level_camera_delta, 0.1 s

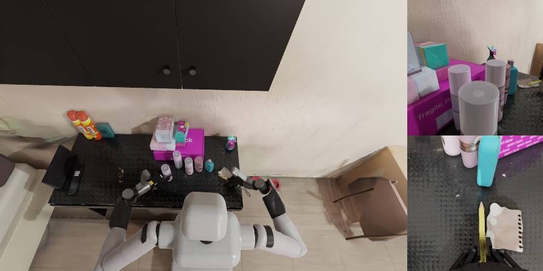R 192 1252 468, -62 68 38, 52 0 85, 8. L -208 1182 485, 71 26 65, 67 1 -74, 48. Camera 1291, 2 84 55, 100 -2 0

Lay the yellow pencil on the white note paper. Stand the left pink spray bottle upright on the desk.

R505492533501514501492 L500507461499498499455
